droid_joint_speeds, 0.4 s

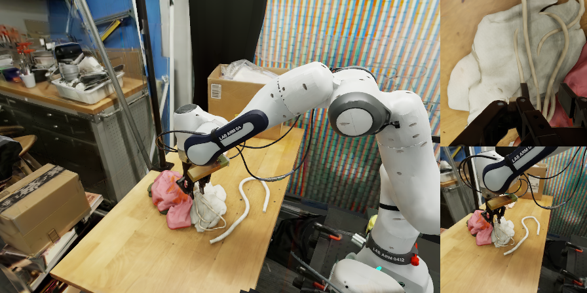R joints 28 25 -15 -102 6 125 32, 623 158 81, -1 -2 -100, 37 93 -3, 34. Camera 125 773 784, 46 -71 -54, -84 -54 0

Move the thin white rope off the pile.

[-0.01, 0.02, 0.01, -0.01, 0.00, 0.03, 0.00, 0.61]
